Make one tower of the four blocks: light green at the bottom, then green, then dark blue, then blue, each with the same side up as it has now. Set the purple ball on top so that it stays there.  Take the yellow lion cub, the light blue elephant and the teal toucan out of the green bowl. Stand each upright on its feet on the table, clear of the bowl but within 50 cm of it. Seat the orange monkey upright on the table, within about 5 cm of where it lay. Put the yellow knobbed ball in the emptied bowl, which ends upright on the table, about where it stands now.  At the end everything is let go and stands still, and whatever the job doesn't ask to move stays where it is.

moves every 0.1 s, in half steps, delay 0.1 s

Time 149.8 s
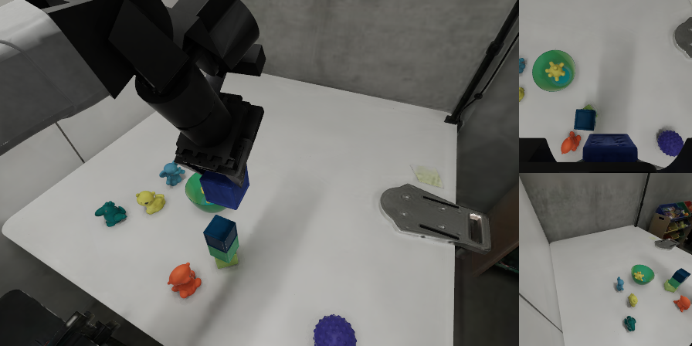C546 R484580320519587545593499463044

R465562527497510505490
R468560522498510503490
R470558516499508502490
R473556511499508502490
R477556506500508500490
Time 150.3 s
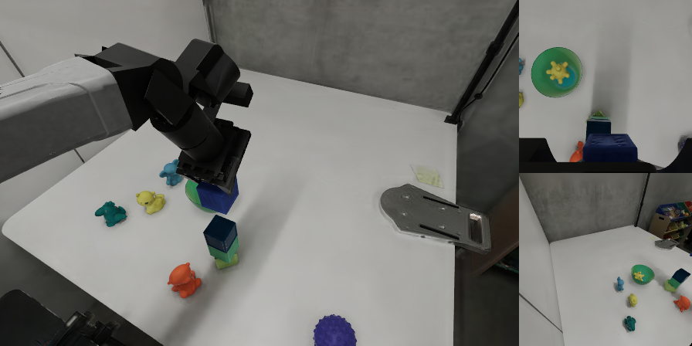C546 R478597329518589542592500460044

R481550504502506501490
R485530494
R490524490
R496524492
R492528490
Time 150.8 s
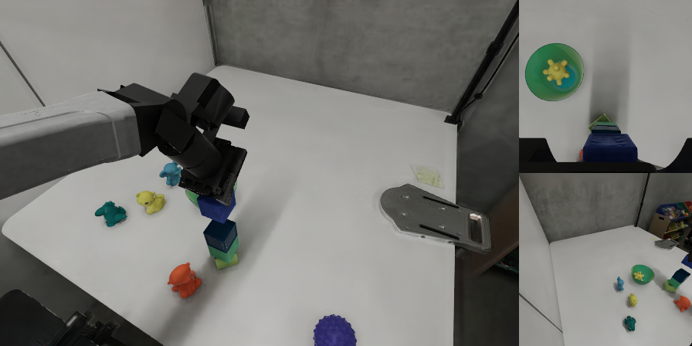C546 R476608332519589542591501458044

R490524490
R491520489
R492518487
R495516487
R495514487497502501490
